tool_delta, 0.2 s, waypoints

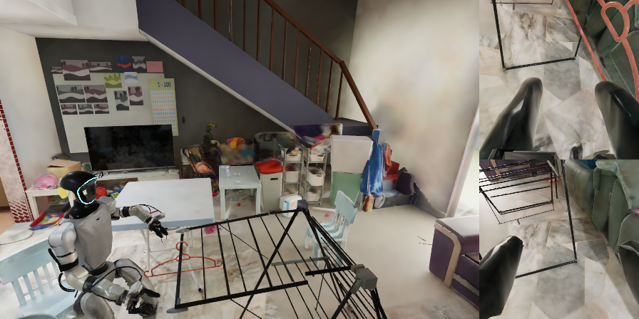R -371 891 783, 95 31 -6, -9 10 -99, 72. L -445 851 1210, 76 53 -37, -21 -34 -92, 40. Camera 907, 0 31 95, 100 0 0

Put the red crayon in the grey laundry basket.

R500500500 L497432453525504492499
